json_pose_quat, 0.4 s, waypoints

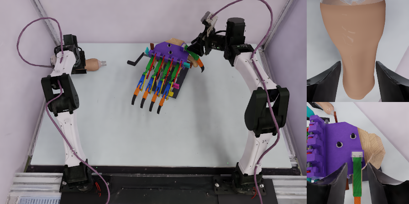R 522 -123 257, 50 83 -26, 86 -51 0, 33. L 589 414 38, 42 27 -87, 88 13 46, 60. Camera -174 18 958, 51 2 -86, 2 -100 -1
{"right": {"position": [0.522, -0.123, 0.257], "rotation": [0.302, -0.690, -0.391, -0.529], "gripper": 0.033}, "left": {"position": [0.589, 0.414, 0.038], "rotation": [0.079, 0.610, 0.749, 0.245], "gripper": 0.060}}

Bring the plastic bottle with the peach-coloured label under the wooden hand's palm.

{"right": {"gripper": 0.034}, "left": {"rotation": [0.079, 0.611, 0.748, 0.245], "gripper": 0.009}}
